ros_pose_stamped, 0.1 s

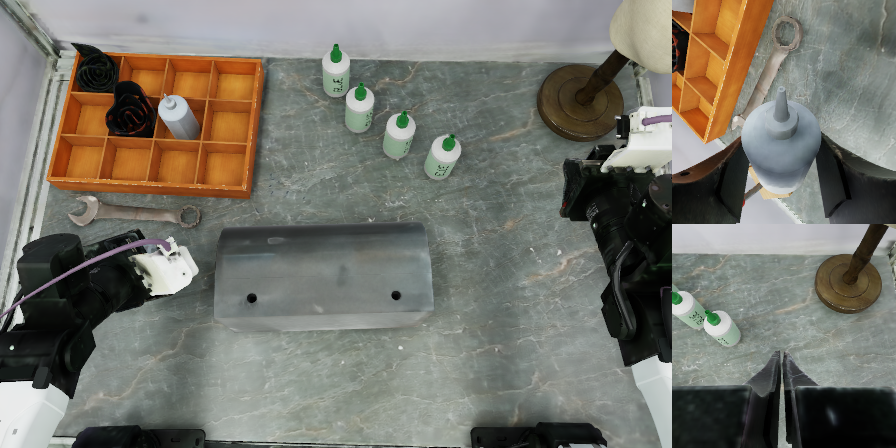R 378 -310 263, 93 -1 -36, -1 -100 1, 0. L 290 306 130, 64 -23 -73, -75 -38 -54, 51. Camera 116 2 866, 29 0 -96, -1 -100 0
right_pose: {position: {x: 0.3780, y: -0.3097, z: 0.2628}, orientation: {x: 0.825, y: -0.003, z: 0.565, w: 0.005}}
right_gripper: {position: 0.0000}
left_pose: {position: {x: 0.2897, y: 0.3058, z: 0.1302}, orientation: {x: -0.752, y: 0.546, z: -0.353, w: 0.103}}
left_gripper: {position: 0.0507}

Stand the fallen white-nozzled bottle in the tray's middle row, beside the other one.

right_pose: {position: {x: 0.3781, y: -0.3096, z: 0.2628}, orientation: {x: 0.825, y: -0.003, z: 0.565, w: 0.005}}
left_pose: {position: {x: 0.3385, y: 0.2811, z: 0.1602}, orientation: {x: -0.748, y: 0.452, z: -0.481, w: 0.074}}
left_gripper: {position: 0.0103}
